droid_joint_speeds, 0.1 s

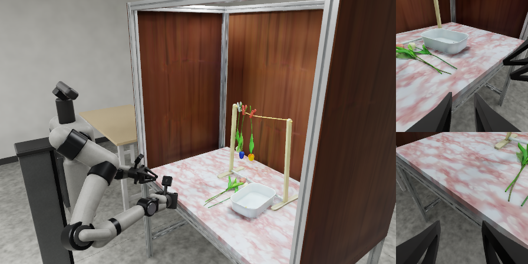R joints 42 47 8 -145 18 18 -25, 411 -113 127, 68 63 -38, 68 -73 1, 44. L joints 40 43 -6 -143 11 4 -23, 403 41 164, 69 -71 -14, -72 -69 0, 23. Torso joints 665. Base. Camera -171 -1169 895, 54 77 -34, 82 -57 0

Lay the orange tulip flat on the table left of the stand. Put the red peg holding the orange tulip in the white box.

[0.00, 0.00, 0.00, 0.00, 0.00, 0.00, 0.00, 0.50, 0.00, 0.00, 0.00, 0.00, 0.00, 0.00, 0.00, 0.74, 0.000, 0.036, -0.014, 0.00]
